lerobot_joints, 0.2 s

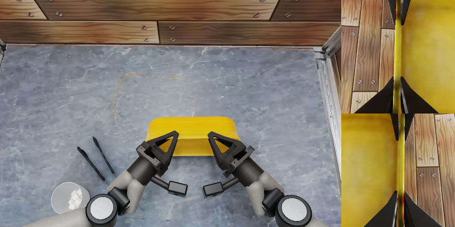R joints 1 73 -37 -129 -49 0 19, 408 -101 177, 73 67 -9, 11 2 99, 7. L joints -22 51 -71 -120 -51 24 19, 407 -8 178, 78 -62 -9, -11 0 -99, 7. Camera 254 -24 777, 33 4 -94, 4 -100 -3
{"right_j1.pos": 0.6, "right_j2.pos": 72.8, "right_j3.pos": -37.0, "right_j4.pos": -129.3, "right_j5.pos": -48.9, "right_j6.pos": -0.2, "right_j7.pos": 19.2, "right_grip.pos": 8, "left_j1.pos": -21.8, "left_j2.pos": 51.4, "left_j3.pos": -70.9, "left_j4.pos": -120.5, "left_j5.pos": -51.1, "left_j6.pos": 24.4, "left_j7.pos": 18.6, "left_grip.pos": 8}

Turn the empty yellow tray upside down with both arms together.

{"right_j1.pos": 14.6, "right_j2.pos": 65.7, "right_j3.pos": -23.5, "right_j4.pos": -130.2, "right_j5.pos": -57.7, "right_j6.pos": -1.6, "right_j7.pos": 19.4, "right_grip.pos": 0, "left_j1.pos": -11.5, "left_j2.pos": 50.1, "left_j3.pos": -60.5, "left_j4.pos": -118.5, "left_j5.pos": -62.3, "left_j6.pos": 17.5, "left_j7.pos": 19.4, "left_grip.pos": 1}
